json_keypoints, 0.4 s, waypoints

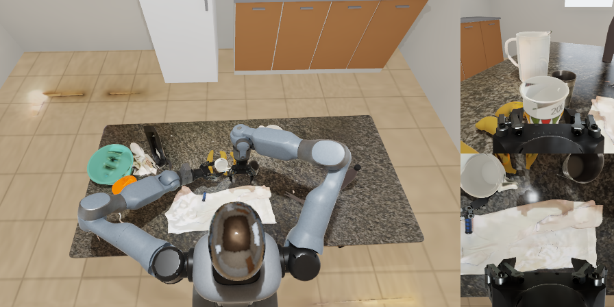R 378 -50 194, -28 0 -96, -2 -100 1, 87. L 507 47 115, 39 -84 -38, -91 -42 0, 63. Camera -91 16 1280, 51 -2 -86, -4 -100 -1
{"right": {"points": [411.8, -50.0, 309.6, 379.5, 3.2, 193.9, 377.3, -103.6, 194.7]}, "left": {"points": [460.4, 147.7, 160.8, 469.3, 29.5, 115.2, 544.6, 64.4, 115.1]}}

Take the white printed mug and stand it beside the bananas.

{"right": {"points": [411.8, -50.2, 309.5, 379.5, 3.1, 193.9, 377.2, -103.6, 194.6]}, "left": {"points": [475.9, 256.5, 134.7, 551.1, 174.5, 85.1, 576.1, 208.4, 84.9]}}
